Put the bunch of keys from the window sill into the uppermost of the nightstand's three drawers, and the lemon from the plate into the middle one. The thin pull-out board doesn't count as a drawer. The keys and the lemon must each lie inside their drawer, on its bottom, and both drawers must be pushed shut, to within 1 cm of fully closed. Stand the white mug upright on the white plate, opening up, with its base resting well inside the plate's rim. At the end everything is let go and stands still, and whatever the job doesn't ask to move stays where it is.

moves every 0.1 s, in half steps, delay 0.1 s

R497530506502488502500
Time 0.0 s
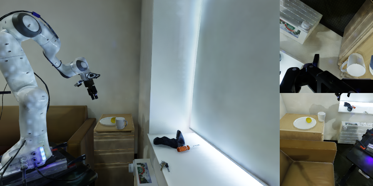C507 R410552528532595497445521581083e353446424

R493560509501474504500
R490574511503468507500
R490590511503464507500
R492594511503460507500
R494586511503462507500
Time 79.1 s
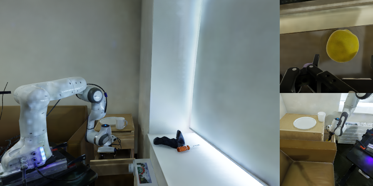C507 R429687546501598520400500503083e412528488

R486382403494500501500
R489408385490496500500
R491434375486494502500
R490454403490494500500
R492472408492494501500
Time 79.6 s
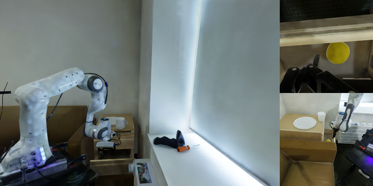C507 R430675530500599513400500500083e414513485

R493482410492492501500
R497490400490490500500
R499488423494492499500
R500510445496494499500
R497536467
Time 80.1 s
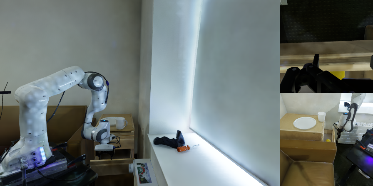C507 R430677517498600507400499495083e416511483

R495562477
R495574509508498499500
R497580544514498498500
R500566557516498498500
R498544581522500499500
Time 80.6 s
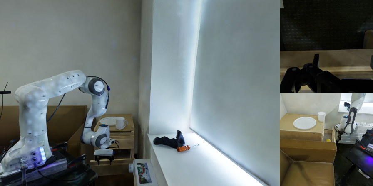C507 R428687515498600508400498494083e417520484

R496524594526500500500
R499510589526502500500
R498504593528502502500
R496500607532502503500
R494500606532502503500
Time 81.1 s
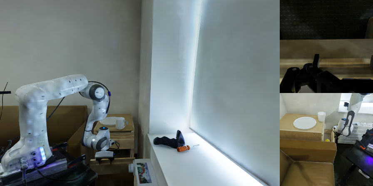C507 R427691526496598517400498492083e418528483

R495498616532504501500
R494498620534504501500
R493498612532504501500
R493498616532504501500
R492498618532504501500
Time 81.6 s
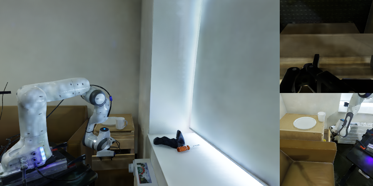C507 R425691544494595532400497492083e420535480

R495498598528504500500
R497496585522504499500
R497496570516504500500
R498494564512502500500
R497492562510502500500
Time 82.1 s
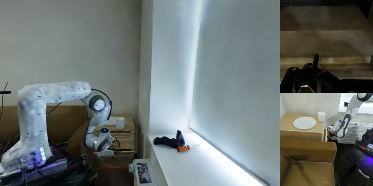C507 R424692555494591540400497492083e420541480

R497492562508502499500
R496492564506502499500
R496492564506502499500
R495492560506502499500
R496492556506504499500
